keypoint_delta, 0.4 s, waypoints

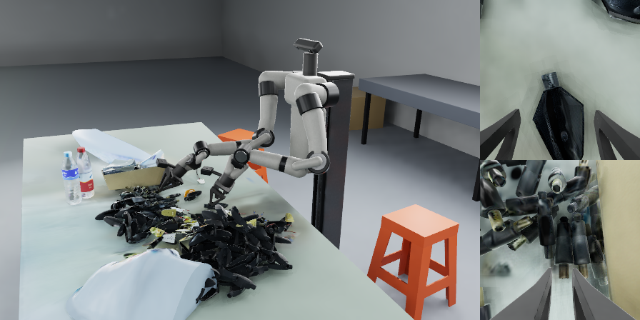R -342 800 1841, -71 69 -10, -33 -21 92, 18. L -102 787 1691, -48 87 13, 27 1 96, 64. Camera 830, 0 34 94, 100 0 0

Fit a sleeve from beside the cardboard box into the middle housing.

R497511501500501498498499506 L502515501502501504501501496
